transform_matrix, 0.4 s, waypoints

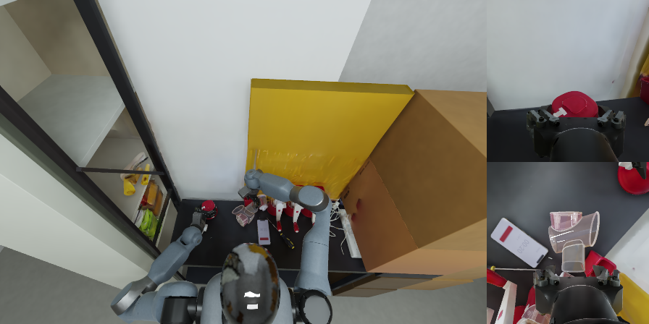R 562 -56 110, 5 -6 -100, 77 64 0, 76. L 565 225 73, 86 -14 -49, -16 -99 0, 89. Camera -62 30 1275, 64 -2 -77, 1 -100 3
right matrix: -0.641 0.766 0.046 0.562 0.764 0.643 -0.056 -0.056 -0.073 0.000 -0.997 0.110; gripper: 0.076
left matrix: 0.485 -0.159 0.860 0.565 -0.078 -0.987 -0.139 0.225 0.871 0.000 -0.491 0.073; gripper: 0.089

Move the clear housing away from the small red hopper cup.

right matrix: -0.640 0.767 0.048 0.563 0.765 0.642 -0.052 -0.055 -0.070 0.003 -0.998 0.111
left matrix: 0.487 -0.167 0.857 0.564 -0.076 -0.986 -0.149 0.219 0.870 0.008 -0.493 0.073; gripper: 0.048
